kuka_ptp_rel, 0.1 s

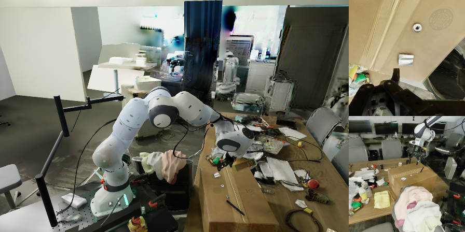R joints -46 32 24 -105 13 128 -116, 592 -176 403, 4 39 -92, -99 11 1, 80. Camera -205 -900 1215, 48 78 -41, 85 -52 0

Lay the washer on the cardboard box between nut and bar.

END
